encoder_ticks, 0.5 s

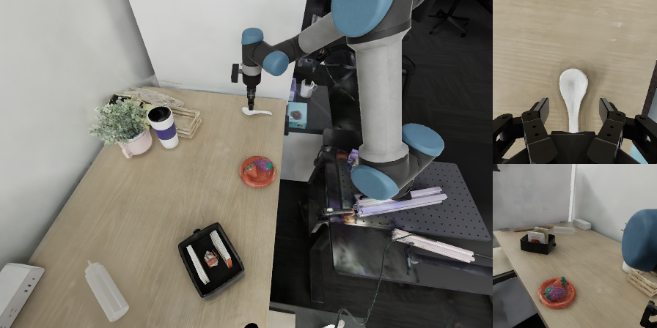R joints -226 -60 104 -133 -90 -51, 507 -336 67, -1 0 -100, 8 -100 0, 61. Camera 427 506 766, 7 -58 -81, -99 -12 0
-527,1362,3230,530,1024,1469,61

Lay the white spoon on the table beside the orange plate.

-526,1364,3231,529,1025,1470,61
